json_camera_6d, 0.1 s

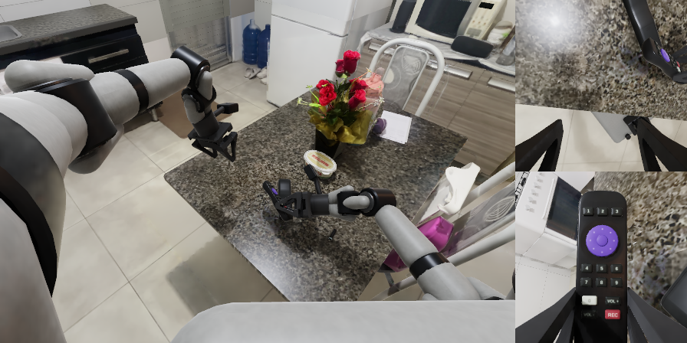R 70 98 723, -89 9 45, 46 15 87, 38. L -92 -42 682, 30 66 69, 83 18 -53, 61. Base. Camera 685, 1 -69 -72
{"right": {"position": [0.070, 0.098, 0.723], "rotation": [-0.008, -0.984, 0.175, 0.461, 0.152, 0.874], "gripper": 0.038}, "left": {"position": [-0.092, -0.042, 0.682], "rotation": [0.474, -0.726, 0.497, 0.829, 0.179, -0.529], "gripper": 0.061}, "base": [0.000, 0.000, 0.000]}

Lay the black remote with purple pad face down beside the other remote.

{"right": {"position": [0.068, 0.087, 0.723], "rotation": [0.101, -0.964, 0.245, 0.406, 0.265, 0.875], "gripper": 0.026}, "left": {"position": [-0.085, -0.036, 0.686], "rotation": [0.388, -0.782, 0.488, 0.827, 0.061, -0.560], "gripper": 0.063}, "base": [0.000, 0.000, 0.000]}
